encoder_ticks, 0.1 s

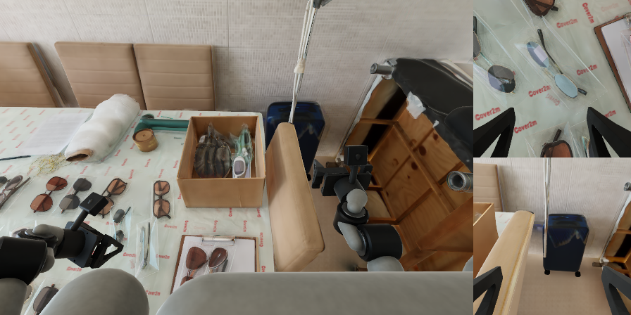R joints 40 15 0 -146 0 23 0, 486 -197 225, 98 0 -18, 1 -100 4, 89. L joints 50 43 53 -141 8 55 -68, 313 373 122, 38 -33 -86, -44 -89 14, 65. Torso joints 708. Base. Camera 64 61 683, 70 0 -72, 0 -100 0
2504,2224,2050,392,2049,2315,2048,89,2614,2533,2648,443,2134,2675,1272,65,708,0,0,2048

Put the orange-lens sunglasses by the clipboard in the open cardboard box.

2504,2224,2050,392,2049,2315,2048,89,2703,2491,2719,450,2110,2582,1213,66,708,0,0,2048
